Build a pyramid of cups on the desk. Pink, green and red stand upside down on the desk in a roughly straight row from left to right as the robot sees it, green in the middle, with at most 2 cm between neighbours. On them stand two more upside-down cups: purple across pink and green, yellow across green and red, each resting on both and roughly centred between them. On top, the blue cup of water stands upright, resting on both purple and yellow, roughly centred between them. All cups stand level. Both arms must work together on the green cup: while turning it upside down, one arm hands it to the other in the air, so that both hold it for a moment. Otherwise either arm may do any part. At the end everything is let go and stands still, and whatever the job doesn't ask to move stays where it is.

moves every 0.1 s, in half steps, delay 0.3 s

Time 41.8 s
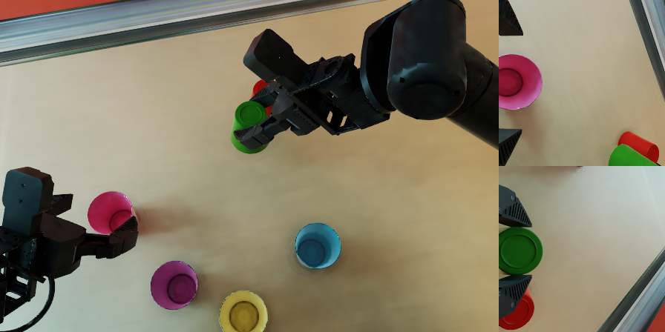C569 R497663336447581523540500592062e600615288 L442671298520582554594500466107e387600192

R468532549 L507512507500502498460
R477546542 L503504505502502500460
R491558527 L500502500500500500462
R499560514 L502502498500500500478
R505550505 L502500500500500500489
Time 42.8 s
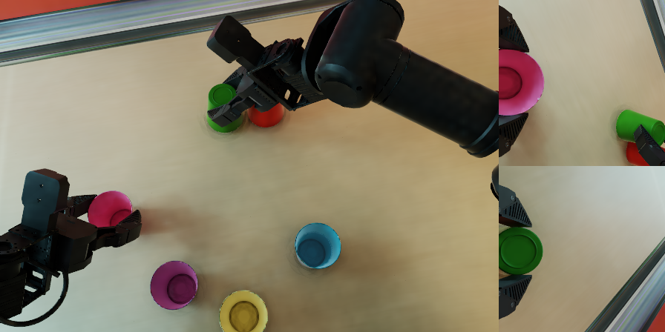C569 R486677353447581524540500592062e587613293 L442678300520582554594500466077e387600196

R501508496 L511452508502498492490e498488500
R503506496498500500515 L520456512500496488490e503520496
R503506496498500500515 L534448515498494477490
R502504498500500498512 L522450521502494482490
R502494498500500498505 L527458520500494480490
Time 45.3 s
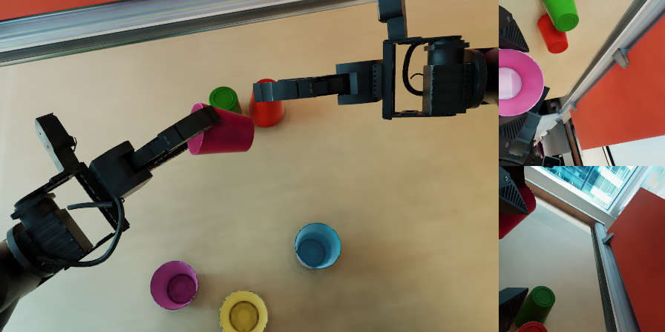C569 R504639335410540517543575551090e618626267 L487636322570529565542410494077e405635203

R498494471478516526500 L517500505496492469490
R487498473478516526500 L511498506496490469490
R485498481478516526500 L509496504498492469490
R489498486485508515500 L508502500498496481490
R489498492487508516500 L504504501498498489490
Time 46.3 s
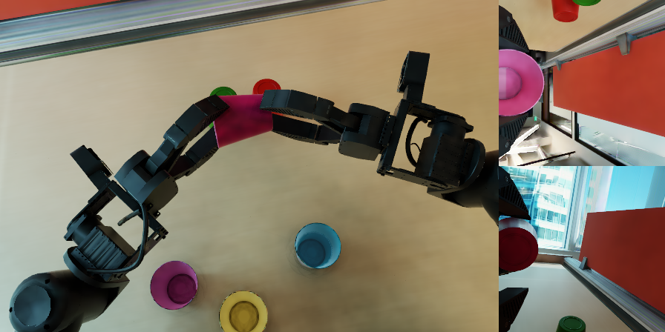C569 R503635325406510532515598513090e616641241 L493634325569501572501400499077e420647197

R489500494489508514500
R495498495495504507460
R495498495498500502460
R498498500500500500467
R498498500500500500486
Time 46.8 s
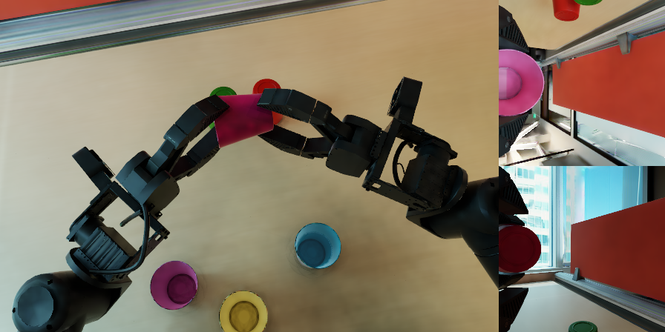C569 R501635325408500540501600500087e611646232 L493635325569500573500400500077e421648197

R498500500500500500490 L502496498
R500500500500500500490 L502496498
R500500500500500500490 L502498498
L502498498
L502498498
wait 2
L502498498500500500532
L501498496500500500532
R504500501 L493500496500500500526
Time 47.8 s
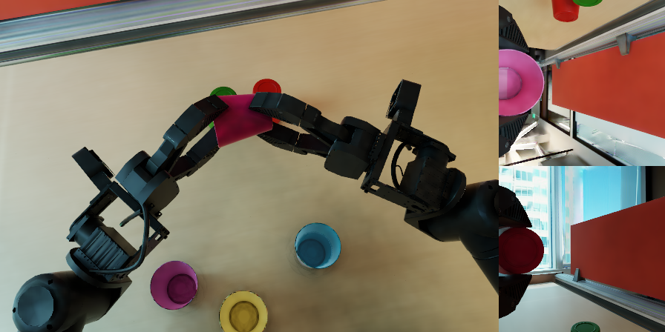C569 R500635325408500540500600500061e610647232 L493635325568500573500400500077e421648197

R508500502 L482506498498498502511
R515506505505496495490 L465508489502502509500
R520514510511494488490 L455508479505506515500
R511520514516490481490 L448512473509510526500
R494524511521486476490 L454512466512516531500
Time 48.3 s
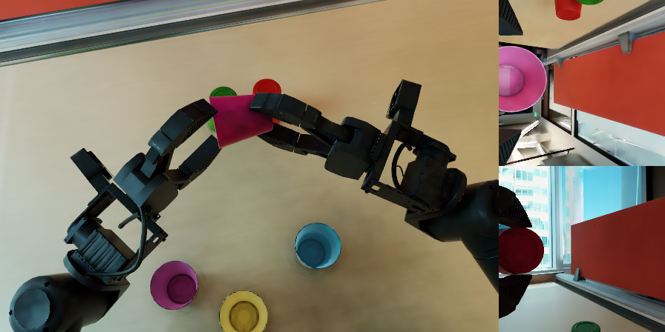C569 R501635324408501539501600500061e611646233 L492634323570499572500400499108e419646196

R484524507524484474490 L456514465512518533500
R479520504524482474490 L458516463511516535500
R477520504524484474490 L463516460513516535500
R476518506524484474490 L468516457514518533500
R477520504522484474490 L472516456512518533500
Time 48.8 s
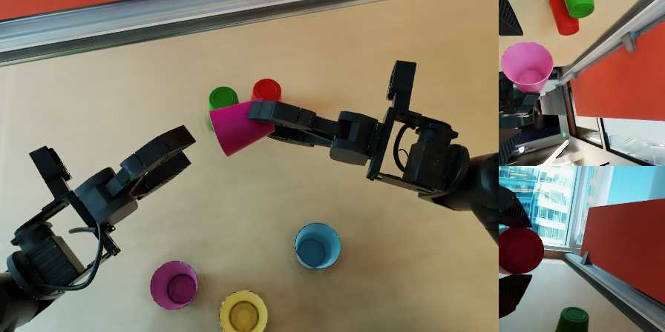C569 R500642326405514530519597517061e614642243 L483636314578510562522403488107e405634194

R478520506522484474490 L474516454514518533500
R477520504524484474490 L479516453514518533500e479460484
R475518503524484474490 L479518453513518535500
R475518501522482474490 L481516453514518533500
R477518504522482474490 L483516452514518533500
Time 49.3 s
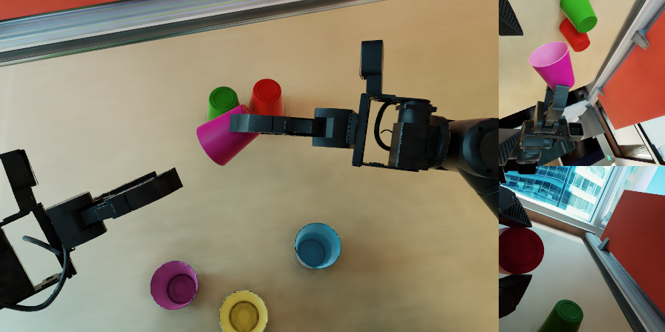C569 R494649326407531521537584539061e613638256 L477641302582527550546416471107e395621191

R479516504524484474490 L485518450514518533500
R479514502524484474490 L487518453514518533500
R482512500524484474490 L489518453514518533500
R483512503524484474490 L489518453514518531500
R485512503522482474490 L491520453514518531500
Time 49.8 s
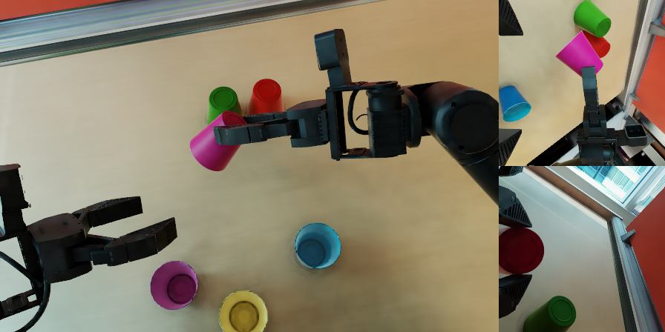C569 R489655326415550515548564560061e608634268 L473646289579547541562437453107e393614186

R485510501522482474490 L493522454514518533500
R489508504524484474490e462482535 L495522454514520533500
R489508502524484474490e463480533 L495524454514520531500
R492500500513490486490 L499514473509512518500
R496498501511492488490 L501514476507510516500
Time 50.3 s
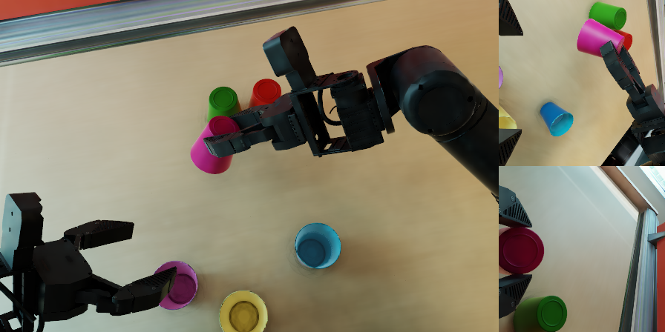C569 R486660326427566515550538578061e601628278 L470652276568564534567463435107e394612180

R502506502513490484490 L494520476508510520500
R496502501513490484490 L501520474506512520500
R496498499508494491490 L501512486504508511500
R498498500508494491490e498472520 L500510492506506511500
R502502500509492487490e502466523 L497512493507506514500
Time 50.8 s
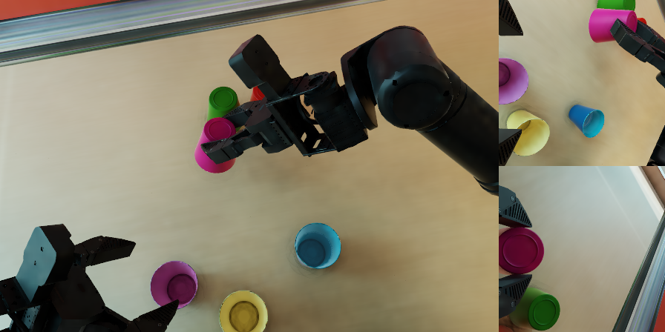C569 R485662326437575518547519586061e595625283 L470657268559574532564482425107e395611176

R501500504511492488490 L500512492506508513500
R501500504508494489490 L499514494506508511500
R500500502508494491490 L497512495506508511500
R500500500508494491490e496474518 L502512492504508511500e487476512
R500500500508494489490e498468518 L500512498506508513500e484472519
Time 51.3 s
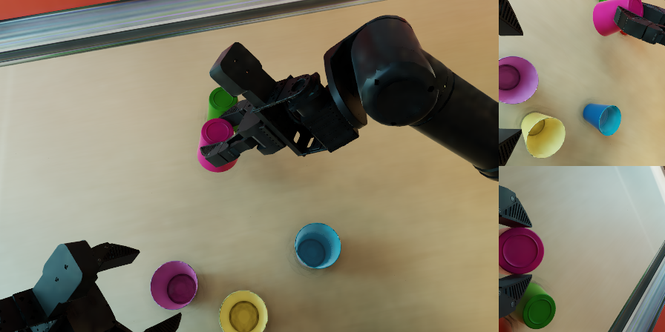C569 R485662326443579520543508590061e593619288 L469661266552579532561492421107e394608176

R502498502505496493490 L500508500502504509500
R501498504
R502500500
L497500504
L497500504
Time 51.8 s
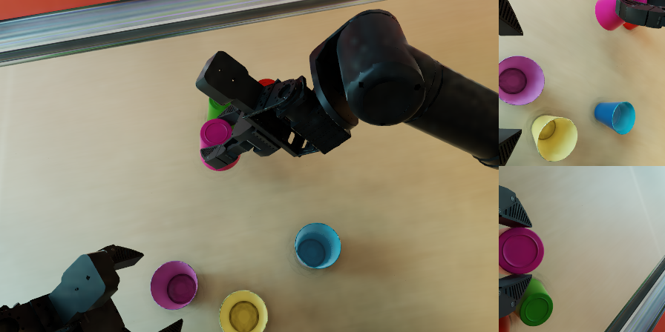C569 R485662326447582523539500592061e591615291 L470663264547582532557499418107e391604179

hold
hold
R489498506 L503514505
R479498512 L507530507
R458498524 L513552507
R446500534 L517566507
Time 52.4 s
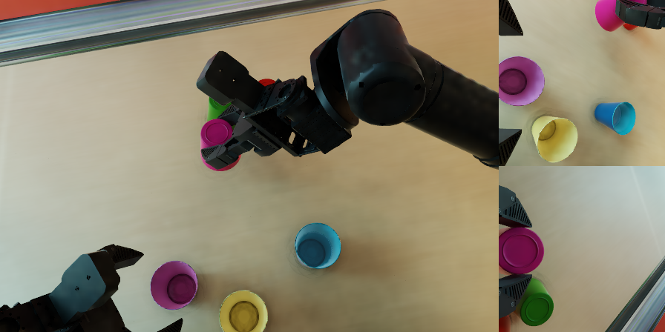C569 R485663327447582523539500592061e591615291 L470664265547582533557500418107e391604180

R441500541e447470522 L514558503
R444500544e449466520 L510546502
R453506552 L506526501498502500460
R457514551 L500516498500502500460
R468532547 L500506500500500500462
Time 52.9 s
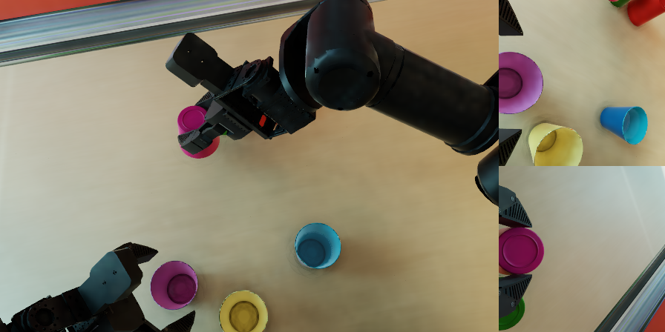C569 R474663334447582522539501592061e581611294 L473675268547582533557500418107e388599187

R477546542498500500490 L503502496498498500478
R491556527 L498502498500500500489
R501556516 L498502498500500500489
R501546504 L500492500498500500489e500498498
R502538498 L500480500e500498498
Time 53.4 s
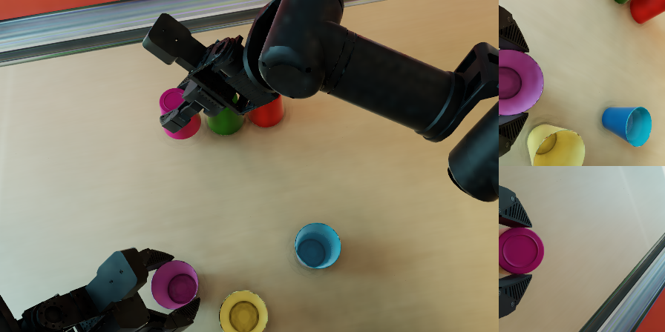C569 R465669346446582522539501592061e571607296 L473678268547582533556500417076e387596191

R500522498 L504454511499498494490
R501514496 L508432520498494489490
R500506498 L504450521502494492490
R500504498 L504452533500492488490
R500504498 L511446535492486478490
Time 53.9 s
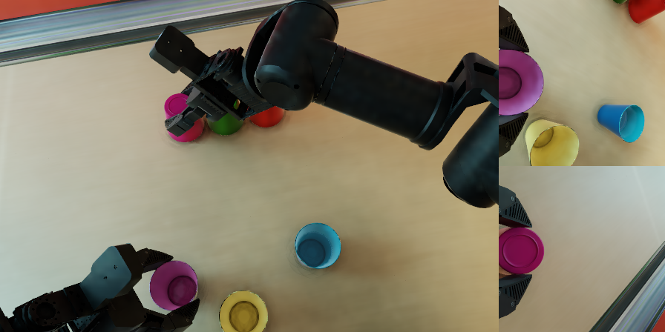C569 R465678348447582522539501592061e570609295 L474673268549582530558495418076e387597190

R500504498 L502454539499490485490
R500502498500500500516 L504460542497488483490
R500500498500500502516 L515454546491486476490
R500488498500500502513 L511458555491482474490
R502476498500500500506 L510464553491482474490
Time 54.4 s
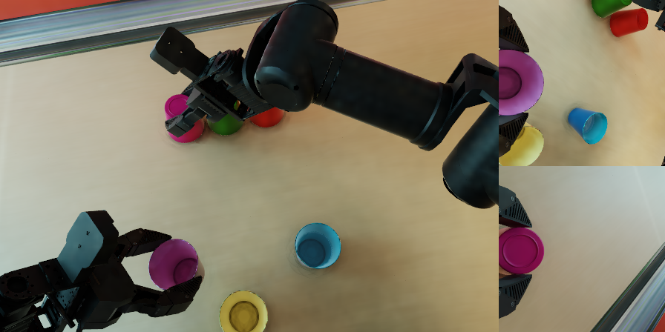C569 R465678348447582522539501592062e570609295 L477661274558575532563484424076e386595192

R506450499497504505516 L511472545491484476490
R514428501494506511514 L510476543490486478490
R515440505494506509511 L509486528493490484490
R522444500491508513500 L509488528493490484490
R532440492486512520500 L514482533492488478490
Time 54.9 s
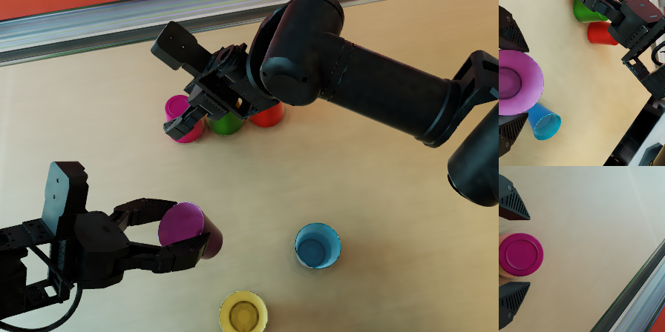C569 R466673346445581520540505591082e573609296 L481650287569563535567462436076e385585201

R535450499488512518500 L508486530493490482490
R540456494486512518500 L510486533494490480490
R544452484481514523500 L515478540493486476490
R537468497489512516500 L509488526495490485490
R538474495489512516500 L511488527493492482490
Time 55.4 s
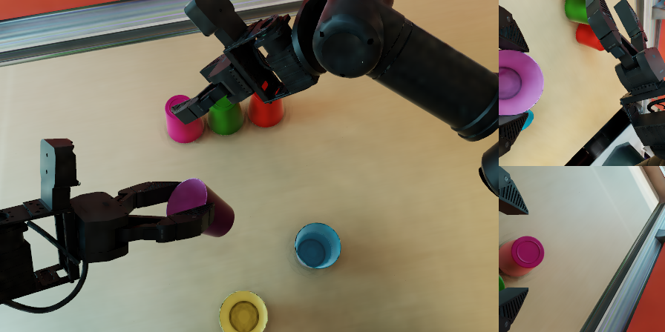C569 R473659345436575517546520586090e584609295 L483646295575554538565447446076e385579209

R542466484481512523500 L517480540491488474490
R559466491478518526500 L517482546491484474490
R559468489478518526500 L516484542489484473490
R556474483478516526500 L517484538489484471490
R558476483479518524500 L515484540491484472490
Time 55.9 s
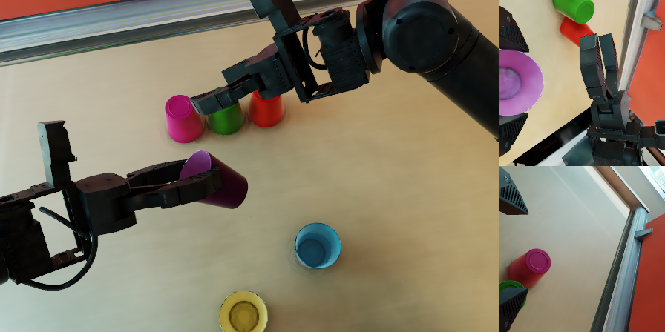C569 R483649341425564514549541576090e598614289 L487641305580541544559430459076e387576217

R555478478479516524500 L516488534491486472490
R555480478478516526500e560522436 L514488531491484472490
R553482478478518526500e556520434 L513490527489484471490
R552484476478518526500 L514488523489486471490
R546486472479516524500 L512488521491486472490
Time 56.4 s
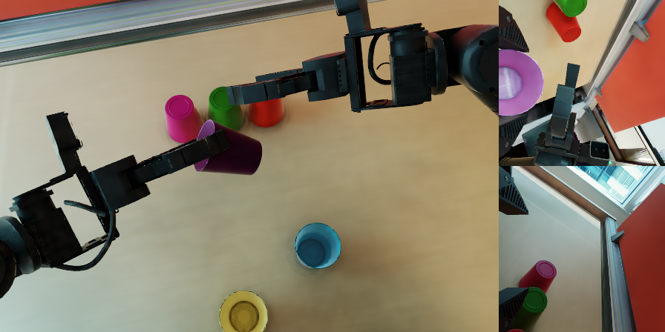C569 R496642337413548515546566559090e615618277 L490638315581526553544414475076e389579226

R542490472477516524500 L511490518492484470490
R527490467476516526500 L509492514490484469490
R515494464476516526500 L510492510489484471490
R494496466476514526500 L508490510491484472490
R483500474479514524500 L507490505491486472490
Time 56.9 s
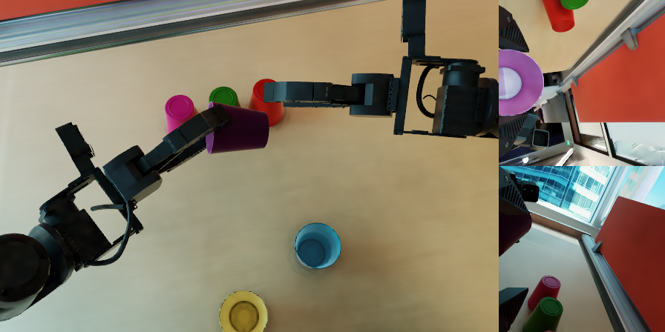C569 R507636332407529521535586537090e628621261 L492636322577512563523403489076e391584232

R483500482487508516500 L504492501495492483490
R484500487487508516500 L504492499498496489490
R485494495486512520500 L502492502500496490490
R484498489486510518500e480536467 L502492500500496492490e498522491
R485498491484510517500e478536467 L500494500e496520487
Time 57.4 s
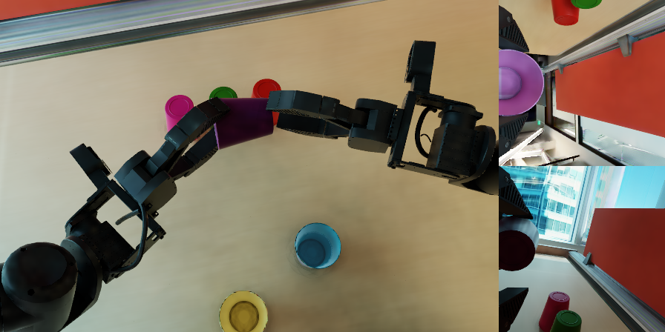C569 R505635326405515529521596519090e630626250 L493636324570503571504400499076e393590235

R487498495482512519500 L498492500
R489500496487510516500 L498492500
R491500494489506512500 L498492500
R489498494492504511500 L498494500
R491498496495502507460 L500496500
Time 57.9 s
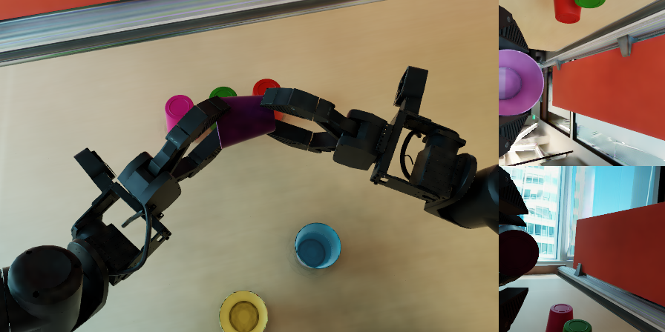C569 R502635325407504537506600505090e625634243 L494635325569501573500400501076e393593234

R493498496497502504460 Le496514489
R498498498500500500467 Le496512489
R499500496500500500486
R498500498500500500489
R498500498500500500489
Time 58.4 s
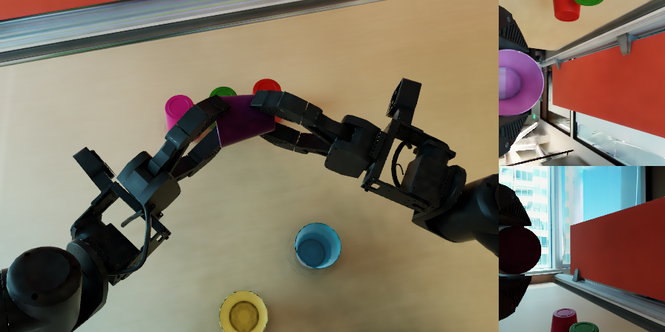C569 R500635325408500540500600500063e623637240 L493635324568500573500400500076e392594233

R498500498500500500489
hold
hold
hold
L500498500500500500532
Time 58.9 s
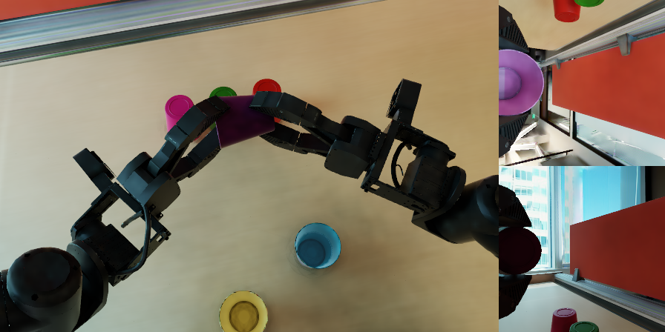C569 R500635325408500540500600500062e623637240 L493635324568500573500400500077e392594233

L498498498500500500532
R502500500 L493502495500500500526
R505498503 L485504493500500500511
R513500507505496495490 L473508482503504507500
R519500508510494490490 L461510470506508513500
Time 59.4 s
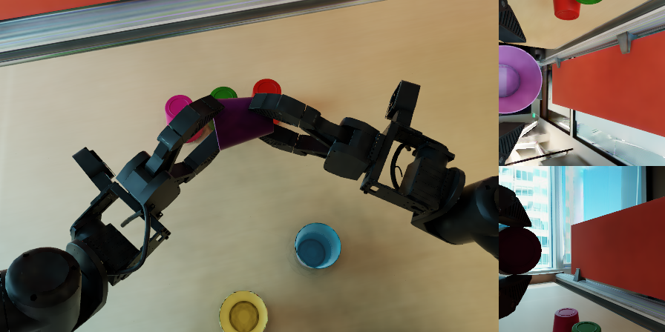C569 R500635324408500540500600500062e623636240 L493634324569499573500400500101e392594232

R522500514516492483490 L461516462508512522500
R520500512521488478490 L468518455511518529500
R515502517522486474490 L477518451512518531500
R506506520522486474490 L479518451515518529500
R496506518523486476490 L491518445513520529500
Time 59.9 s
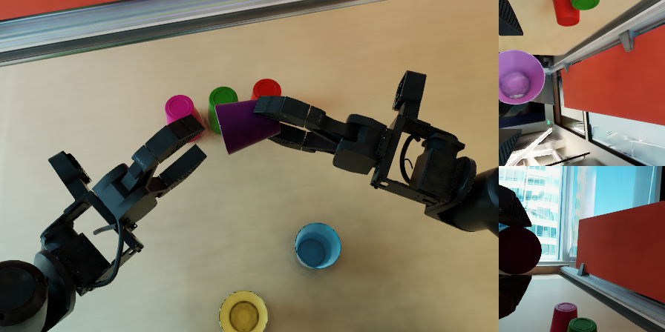C569 R502636324406506534509599507062e626633243 L487635317575503566511401493107e388592222

R491508515523486476490 L492520449513518529500
R487506512521486476490 L498516449515518527500
R487504512521486476490 L501516445515518529500
R487504512521486476490 L505516446513520529500
R486504509521486476490 L506514448513520527500
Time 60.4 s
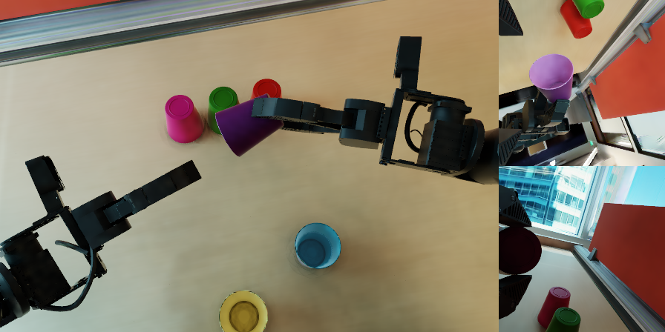C569 R502639326405522524528592528062e627627254 L485639303583517553534409475107e385590208

R484504509523486476490 L508514451515520527500
R484504509523486476490 L510514449515520527500
R486504509521486476490 L512514447515520529500
R486504507521486476490 L512514447517520530500
R488502508521484478490 L514514450517520528500
